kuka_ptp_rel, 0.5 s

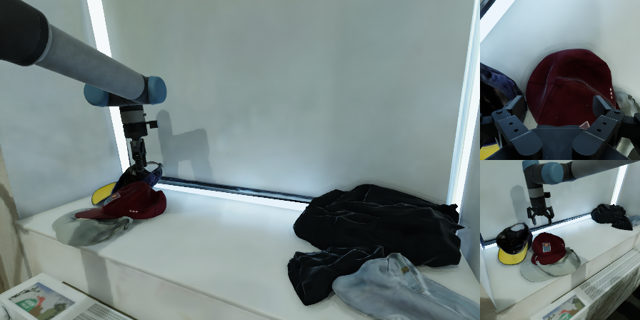R joints -178 -44 58 -102 -94 62, 774 147 146, -2 -7 -100, -86 -50 6, 85. Camera 49 -434 341, 94 28 -21, 28 -96 -5

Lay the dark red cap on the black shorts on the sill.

PTP_REL {A1 -1.17, A2 2.60, A3 4.00, A4 -7.62, A5 -0.05, A6 -0.83}
GRIP(73.1)
